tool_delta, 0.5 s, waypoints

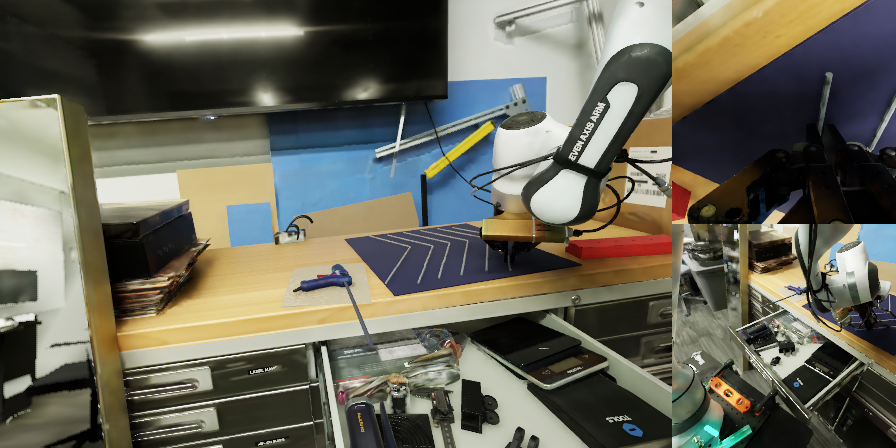R 385 278 726, 20 88 43, -91 0 41, 6. Camera 298, -2 23 97, 100 7 0

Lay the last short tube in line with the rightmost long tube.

R487499474500500500545
